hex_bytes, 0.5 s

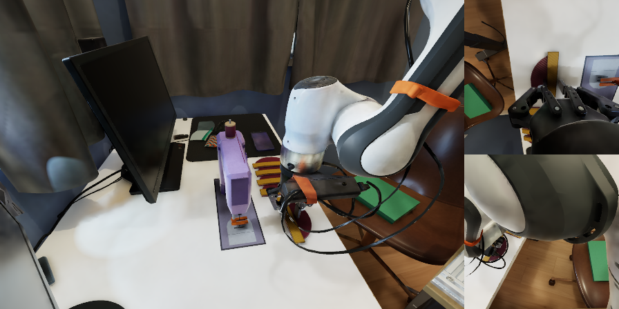R 147 437 368, 0 100 0, -99 0 -11, 37. Camera 460, -1 55 83, 100 2 0

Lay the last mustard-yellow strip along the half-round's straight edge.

8037B65828027F9805010
